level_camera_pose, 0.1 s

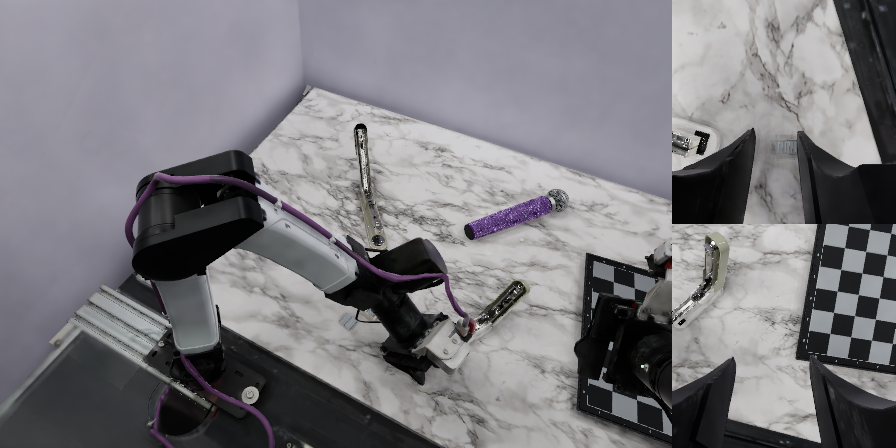R 343 531 209, 16 68 72, 98 0 -21, 59. L 145 691 238, 59 61 -54, -69 2 -73, 34. Camera 726, 0 79 61, 100 1 0
R586633302516568572598500479059 L536673310559561446431502427034

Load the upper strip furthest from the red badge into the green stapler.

R586633302516568572598500479060 L534676309557562446432498427034
